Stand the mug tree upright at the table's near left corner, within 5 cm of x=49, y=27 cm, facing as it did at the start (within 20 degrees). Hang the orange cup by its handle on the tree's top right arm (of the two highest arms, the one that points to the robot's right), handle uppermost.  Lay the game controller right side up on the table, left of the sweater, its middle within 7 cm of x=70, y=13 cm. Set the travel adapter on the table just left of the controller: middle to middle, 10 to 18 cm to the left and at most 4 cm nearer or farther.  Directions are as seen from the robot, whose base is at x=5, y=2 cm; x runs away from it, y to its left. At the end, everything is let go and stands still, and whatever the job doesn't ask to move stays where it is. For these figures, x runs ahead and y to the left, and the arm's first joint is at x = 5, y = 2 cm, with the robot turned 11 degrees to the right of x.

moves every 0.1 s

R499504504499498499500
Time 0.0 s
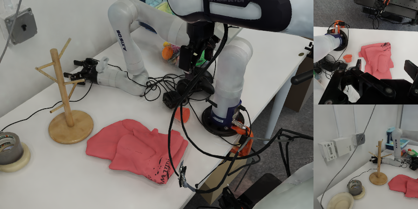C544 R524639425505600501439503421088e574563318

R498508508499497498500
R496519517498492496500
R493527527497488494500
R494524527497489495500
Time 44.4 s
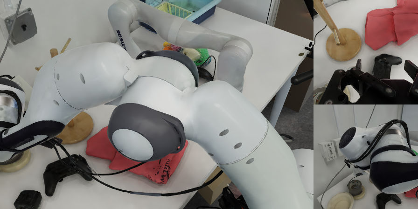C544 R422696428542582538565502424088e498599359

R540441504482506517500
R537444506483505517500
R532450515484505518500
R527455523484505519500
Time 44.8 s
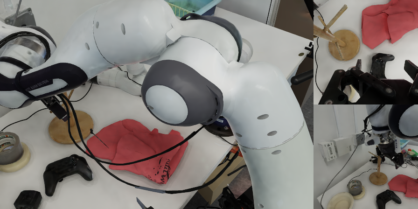C544 R429678434526595520559501419088e512585362

R523460531485506519500
R518462538485506520500
R514463541486506520500
R510462543486506521500
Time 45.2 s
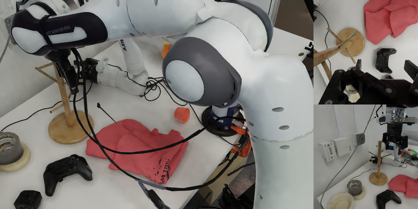C544 R435666447505600504551501414088e522580367

R507461545486505521500
R505460546487505521500
R504461546487505521500
R501463546486505521500
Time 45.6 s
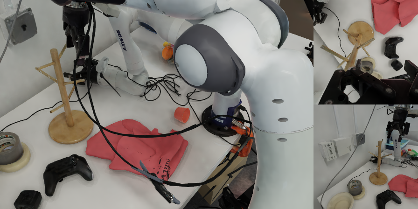C544 R438652462480598493543502410088e528582374

R492473542487505521500
R485482536488504520500
R483493525491502515500
R478502514492501512500
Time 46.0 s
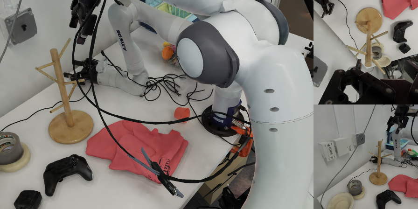C544 R437645474460590486536502407088e530587383

R476506506494500510500
R477507502495499508500
R480507503496499507500
R484506504497500506500
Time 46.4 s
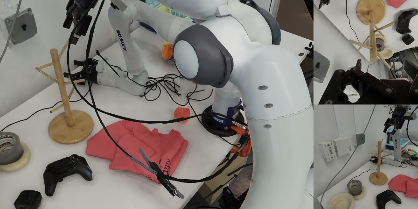C544 R431646475452586482535500406088e529592387

R488505504498500505500
R490505503499500504500
R490505502499499504500
R489506501499499504500
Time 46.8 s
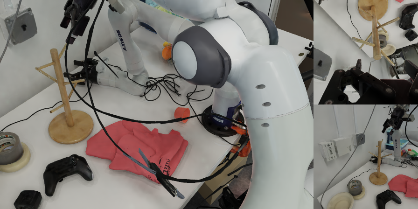C544 R428646477448583482533500406088e529594388

R489507500498499503500
R491507500
R494506500
R496505500
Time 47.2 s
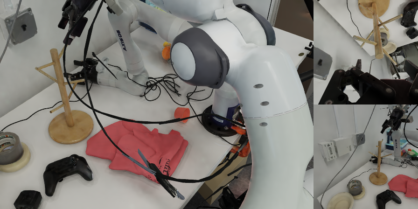C544 R427647477446582481533500406088e528595389

R497504499
R497504498
R498504498
R498504498
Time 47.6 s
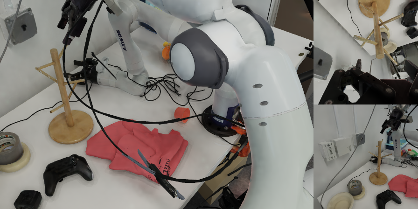C544 R426648477446582481533500406088e528596389

R499503498
R500501498
hold
R501499498
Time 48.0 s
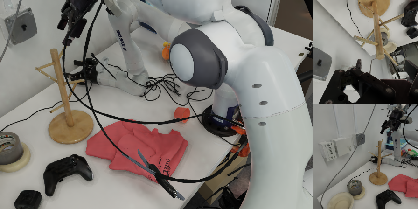C544 R426648477446582480534499406088e528596390

hold
hold
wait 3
R499503499
R497506498
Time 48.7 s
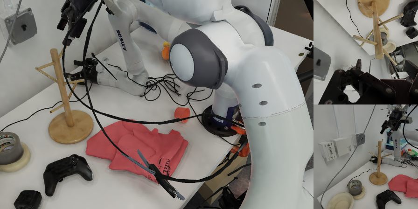C544 R426648477446582480534499406088e528596390

R492514496
R488522495
R485527495
R485528496
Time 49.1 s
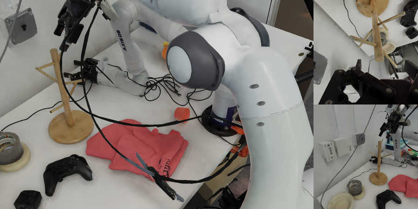C544 R423653475447582478535498406088e526598390

R487525497
R490519499
R492514500
R494511500502502501500
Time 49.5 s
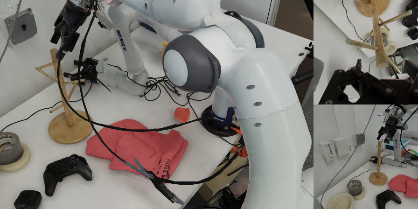C544 R419658474447582478535498406088e524599390

R494510500502502501500
R494510499
R495510499
R495510499
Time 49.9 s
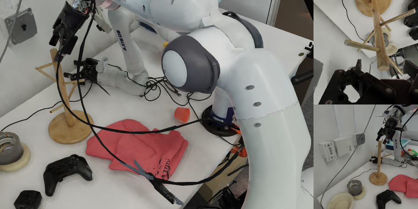C544 R418660473447582479535498406088e524599390

R495510500
R496508500
R497506501
R498504501
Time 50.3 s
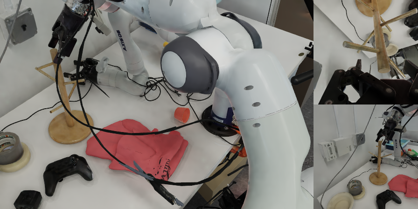C544 R417662473447582479535498406088e523600390

R499503501
R499503501
R499503501
R499502500501501500460
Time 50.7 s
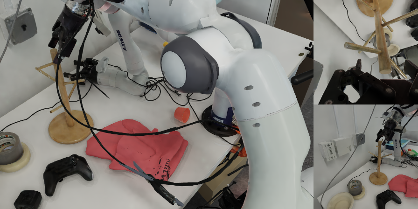C544 R417663473446582480534499406086e523600390

R500501499501500500460
R501499498501500500460
R502498498501500500460
R502498498500500500460
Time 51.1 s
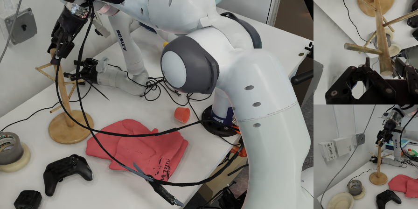C544 R416663473446582481534500406051e523599390

R502497498500500500460
R502498499500500500460
R502499500500500500463
R501500501500500500472
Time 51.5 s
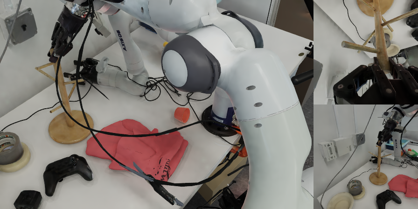C544 R417663473446582481534500406024e524598389

R501500501500500500476
R501500501500500500476
R501500501500500500476
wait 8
R500497500
R501493500
R501483500
R502473499
R504460496
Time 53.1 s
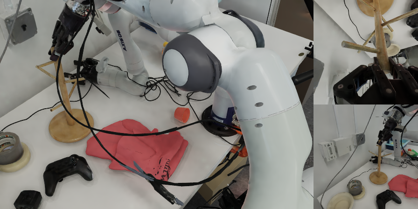C544 R417661473446582481534501406024e524598389

R505449493
R509443487
R513441481
R516447470
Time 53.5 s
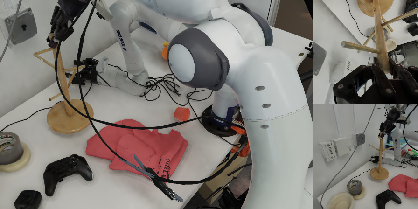C544 R419648471445582481535502406024e526593386

R518455459498501498490
R516469449497501498490
R513480443497502499490
R510488448497502499490
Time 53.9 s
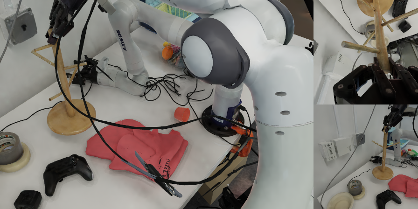C544 R423637460446582480536501407024e531582378

R508494450498503500490
R506496451
R505496452
R504495450
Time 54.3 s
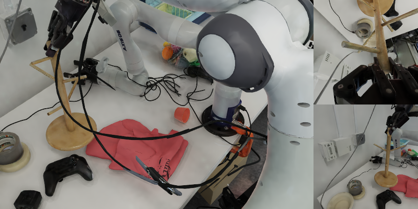C544 R425638446447582479536499407024e535574368

R504494449
R503493451
R503492451
R503492451
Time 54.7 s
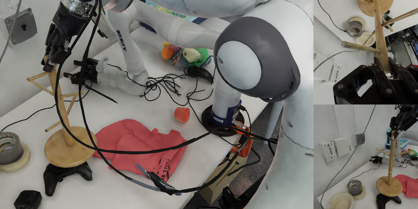C544 R426639432447582478535498407024e539568357

R502492453
R502492453
R502492452
R502491456
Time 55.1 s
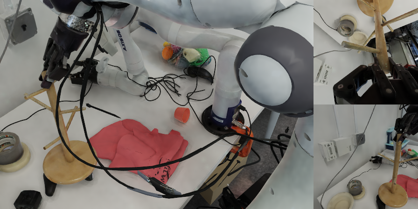C544 R427641418448582478536498407024e543565347

R502492456
R503492455502502502490
R502492458502502502490
R502492456
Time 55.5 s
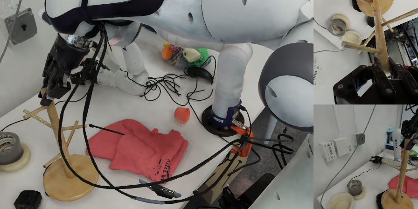C544 R429643403448583479536499407024e548562337

R502491455501502502490
R502491456501502502490
R502491454501502502490
R501491453501503502490
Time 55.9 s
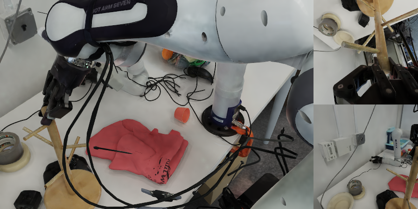C544 R432645391449583479537499407024e552562329

R501490454500503503490
R501490453500503503490
R501489453500503503490
R500488457501502502490
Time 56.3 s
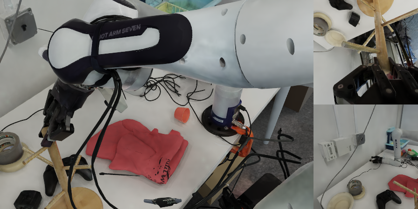C544 R434648376448583479536499407024e559562320

R499491456501502502490
R498495456501502503490
R496494462500502503490
R496500465500502503490
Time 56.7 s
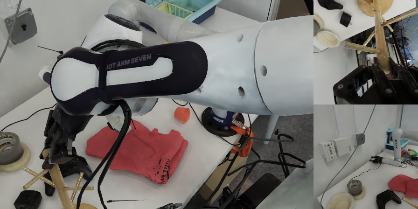C544 R437652364449583479537499407024e563563314

R495502469500502503490
R493501475500502503490
R491501480500502503490
R489500485500501503490
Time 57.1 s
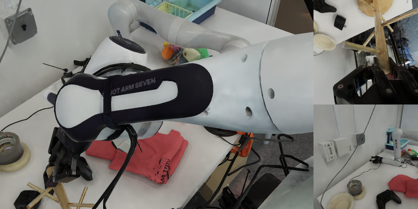C544 R439659358449584480535499406024e565564312

R487498488500501504490
R485493490500500504490
R484492491500499504490
R482491492499499504490
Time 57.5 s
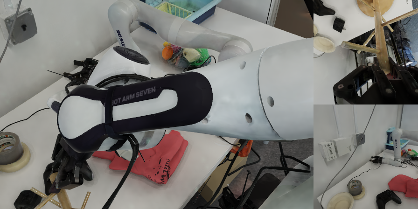C544 R440662357448584481534500406024e566564312

R482493493499499504490
R482495493499499503490
R483497492499498503490
R483499492
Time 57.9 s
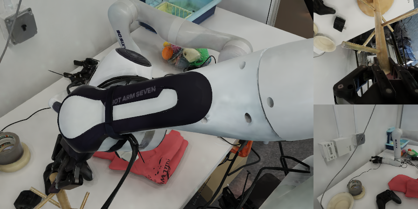C544 R439662358447583481533500406024e566564312

R483499492
R484499492
R485499492
R485499492
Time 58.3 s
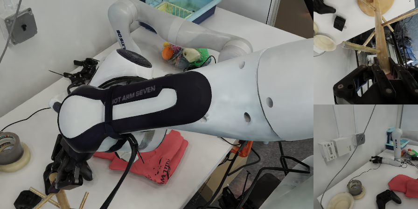C544 R439662358446582482533500406024e565564312

R485499492
R485499492
R486499492
R488500494
